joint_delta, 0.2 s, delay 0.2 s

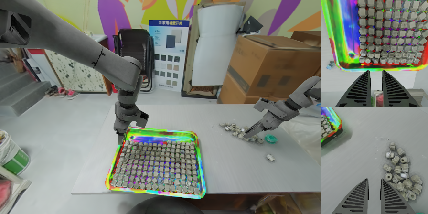R joints 61 -67 -145 -71 58 -20 53, 515 -452 89, 14 30 -94, 75 -66 -10, 33. L joints -67 25 137 -110 -56 58 -38, 452 220 119, 2 27 -96, -100 7 0, 33. Base. Camera 50 26 654, 78 0 -63, 0 -100 0

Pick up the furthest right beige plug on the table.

R498526416568622326453502 L500500500500500500500501 B500500500
